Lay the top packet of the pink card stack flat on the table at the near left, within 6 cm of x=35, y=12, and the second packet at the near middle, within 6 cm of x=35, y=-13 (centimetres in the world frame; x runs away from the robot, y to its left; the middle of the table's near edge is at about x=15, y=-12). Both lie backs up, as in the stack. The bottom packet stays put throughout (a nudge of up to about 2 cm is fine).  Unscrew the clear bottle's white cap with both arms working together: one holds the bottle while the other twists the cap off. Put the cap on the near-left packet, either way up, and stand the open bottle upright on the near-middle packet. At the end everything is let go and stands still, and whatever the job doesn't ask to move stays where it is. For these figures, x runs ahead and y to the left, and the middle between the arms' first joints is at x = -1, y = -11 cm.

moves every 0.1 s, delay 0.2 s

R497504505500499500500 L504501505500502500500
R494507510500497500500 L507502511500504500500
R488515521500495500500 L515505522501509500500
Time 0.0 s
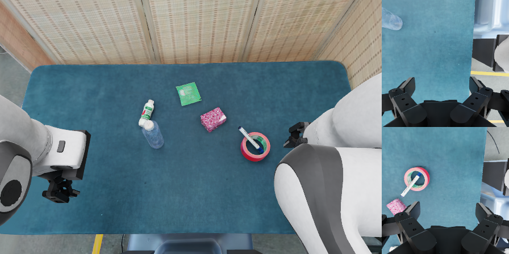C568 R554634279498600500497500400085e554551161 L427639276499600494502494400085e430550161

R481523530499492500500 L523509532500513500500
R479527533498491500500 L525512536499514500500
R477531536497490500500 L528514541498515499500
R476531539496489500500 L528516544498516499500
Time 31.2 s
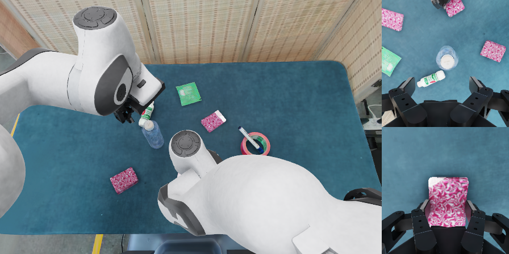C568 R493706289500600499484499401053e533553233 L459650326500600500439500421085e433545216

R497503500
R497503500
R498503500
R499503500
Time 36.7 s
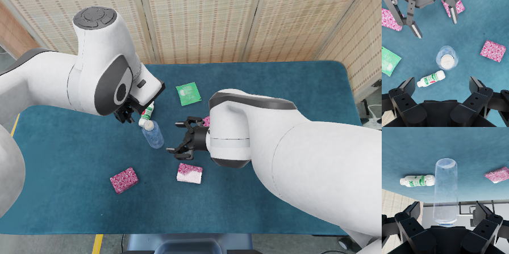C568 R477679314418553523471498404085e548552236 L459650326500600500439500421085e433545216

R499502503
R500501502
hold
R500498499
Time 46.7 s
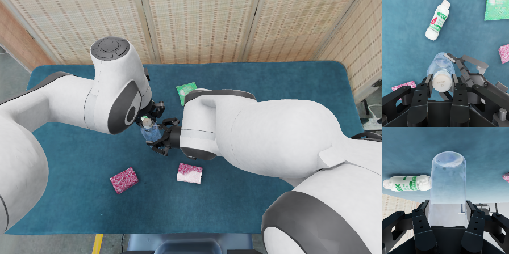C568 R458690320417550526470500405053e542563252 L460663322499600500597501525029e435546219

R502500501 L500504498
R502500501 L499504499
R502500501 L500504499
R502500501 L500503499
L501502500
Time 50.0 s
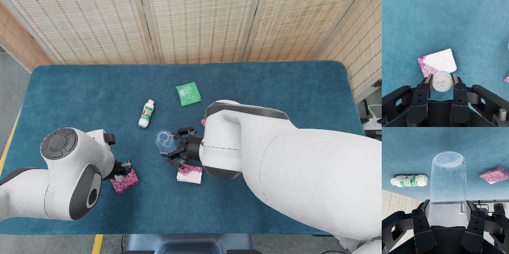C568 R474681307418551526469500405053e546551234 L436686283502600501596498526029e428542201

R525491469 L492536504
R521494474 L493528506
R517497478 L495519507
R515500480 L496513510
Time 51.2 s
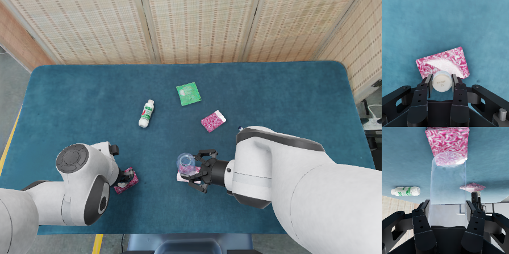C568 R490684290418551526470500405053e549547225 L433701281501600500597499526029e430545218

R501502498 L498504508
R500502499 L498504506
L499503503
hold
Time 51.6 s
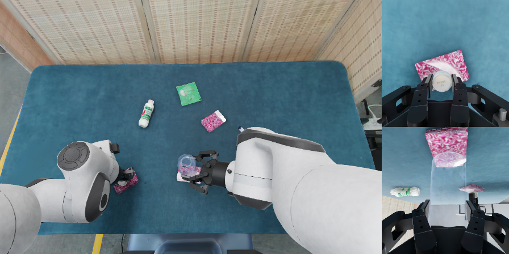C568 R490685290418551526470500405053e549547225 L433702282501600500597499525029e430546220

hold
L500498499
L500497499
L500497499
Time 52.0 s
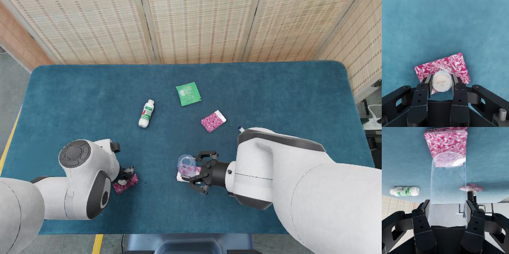C568 R490685289418551526470500405053e549547225 L433703283500600499597500525029e431546222

L500497499
L500497499
L500497499
L500497499
L500497499
R500501501 L500500499
R500504501 L500502499
R500507501 L500505499
R500510501 L500507498
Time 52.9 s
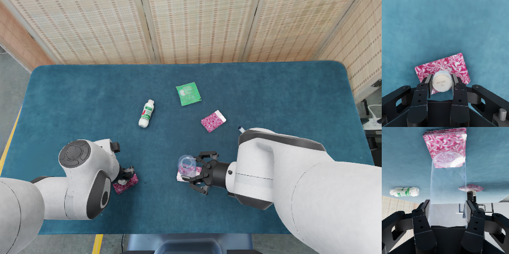C568 R490685289417550526470500405053e549547226 L433703283500600499597500525029e431546222

R500509502 L500508498
R500507503 L500508497
R500504504 L500508497
R499503505 L499508497
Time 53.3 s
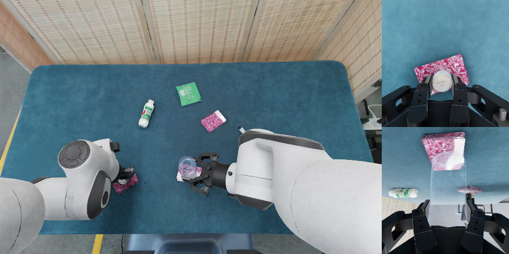C568 R490687288417551525471500404053e549548227 L433703284501600500597499525029e431546222

R499502505 L499508497
R499502504 L499508497
R500502503500501500533 L500507497499501501533
R500501502500501500533 L500506498499501501533
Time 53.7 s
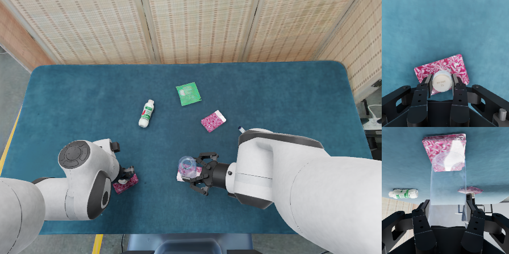C568 R490687289417550525471500404053e550548229 L433703283501600500597499525029e431546223

R500501501500501500533 L500504499500501501533
R500500500500500500524 L501501501500501501524
R500500500500500500511 L501499502500501500513
L501498502
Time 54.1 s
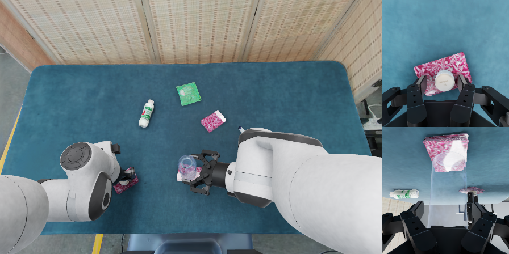C568 R490688290417550526470500405074e550549230 L432705282500600500597500525050e431547225

L501498502
L501498502
L501498502
L501498501
hold
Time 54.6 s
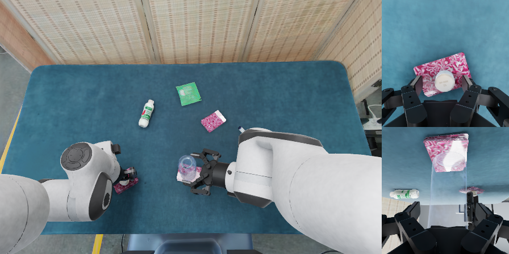C568 R490688290417550526470500405085e550549230 L432705283500600500597500525062e431547225

hold
R505497498 L500494499
R510494496 L500489499
R523485491 L500474499
R535477485 L500459499
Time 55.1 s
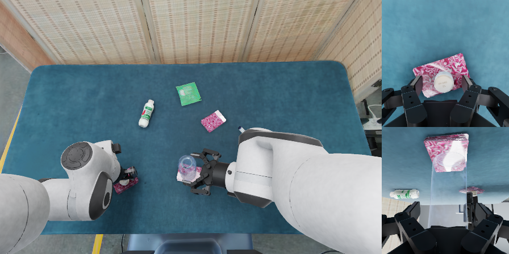C568 R490688290417550526470500405085e550548229 L433705283500600500597500524062e431547224

R544469478 L499446499
R549463474 L499437498502497500500
R540465475 L498445496502496500500
R529470476 L498456494502496500500
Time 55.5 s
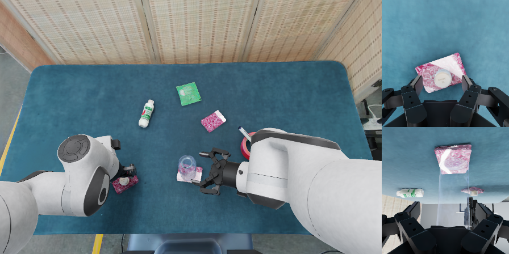C568 R499685290417549527470501405085e552547225 L433698284500600498598500521062e430545217

R514478480 L496474492502496500500
R505486482497498499500 L496488490501496500500
R500491485497498500500 L495496489500496500500
R499494487497498500500 L495499489500496500500
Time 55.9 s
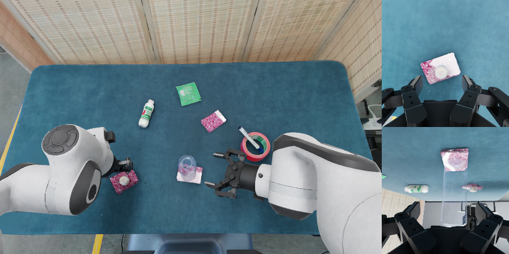C568 R509678287418549529468502405085e552544214 L434685286500600500598500522062e428542203

R499495487497498500500 L495498491500497500500
R499495488497498500500 L495498492500497500500
R500495490497498500500 L496497493
R500495493 L497496495
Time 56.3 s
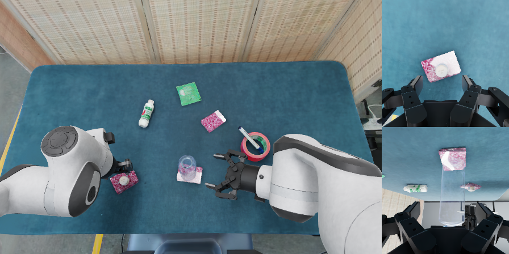C568 R509678286418549528469502405085e551543212 L434686284500600499597500523062e428542202

R501496497 L498496496
R501498499 L500496498
L500498499
hold
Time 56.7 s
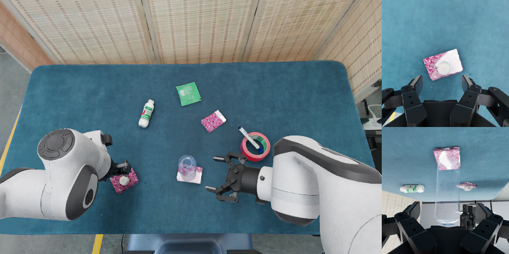C568 R509676284417550526470500405085e551543209 L433685283500600500597500525062e427542200

hold
R500502501 L500502501
R500502501 L500502501
R499502501 L500502501
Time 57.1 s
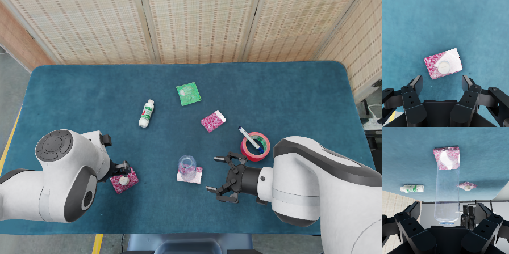C568 R509676283417550526470500405085e551543208 L433684283500600500597500525062e427542198

R499502501 L500502501
R499502501 L500502501
R499502501 L500502501
R499502501 L500502501
R499502501 L500502501
R499502501 L500502501
R499501501 L500502501
R499501502 L500502501
R500500502 L500502501
R500500502 L500502501
L500502501
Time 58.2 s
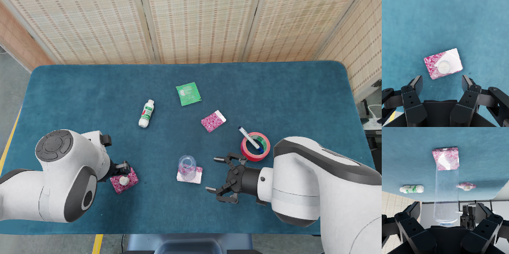C568 R509677283417550525470499405085e551543209 L433684283500600500597500525062e427542198

L500502502
L500501502
L501500503
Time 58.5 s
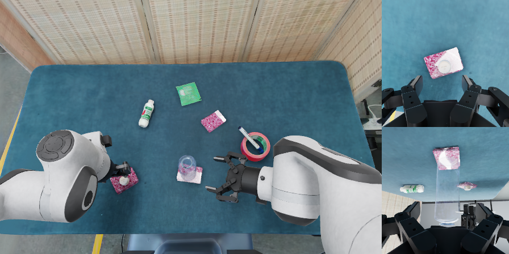C568 R509677284417550525470499405085e551543209 L433685282500600499597500525062e427542199

done
